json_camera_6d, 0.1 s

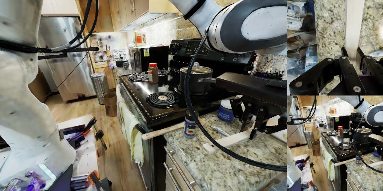R 305 107 323, 7 91 42, -34 -37 87, 20. Camera 356, -7 -89 -45
{"arm": {"position": [0.305, 0.107, 0.323], "rotation": [-0.940, 0.200, -0.278, -0.335, -0.372, 0.866], "gripper": 0.020}}

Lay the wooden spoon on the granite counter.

{"arm": {"position": [0.320, 0.142, 0.336], "rotation": [-0.935, 0.211, -0.284, -0.347, -0.394, 0.851], "gripper": 0.000}}
